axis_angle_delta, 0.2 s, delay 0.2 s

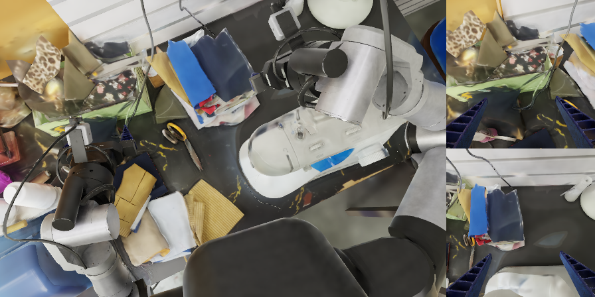R 437 -209 308, 55 10 -83, 17 -98 -1, 103. L 444 211 187, 81 -13 -57, -17 -99 -2, 103. Camera 176 -10 974, 18 -5 -98, -30 -96 0

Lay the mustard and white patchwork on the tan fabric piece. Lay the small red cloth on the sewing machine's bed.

right position: -0.3 6.4 -1.8; rotation: -0.76 0.65 -0.09 8.5
left position: -3.8 0.0 -3.7; rotation: 0.28 0.86 0.42 7.0
